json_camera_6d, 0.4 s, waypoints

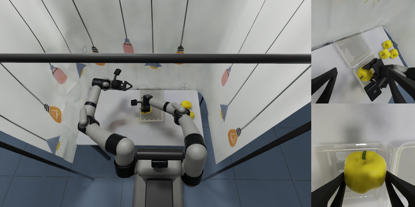R -85 35 1351, -13 42 90, -3 -91 42, 68. L -204 -129 1233, 72 0 69, 68 17 -71, 88. Camera 1252, -1 -51 -86
{"right": {"position": [-0.085, 0.035, 1.351], "rotation": [-0.991, -0.030, -0.132, -0.029, -0.905, 0.424], "gripper": 0.068}, "left": {"position": [-0.204, -0.129, 1.233], "rotation": [0.118, -0.985, -0.126, 0.682, 0.172, -0.711], "gripper": 0.088}}

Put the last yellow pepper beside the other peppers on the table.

{"right": {"position": [-0.058, 0.005, 1.303], "rotation": [-0.994, -0.034, -0.103, -0.011, -0.913, 0.409], "gripper": 0.027}, "left": {"position": [-0.204, -0.129, 1.233], "rotation": [0.118, -0.985, -0.126, 0.682, 0.173, -0.710], "gripper": 0.090}}
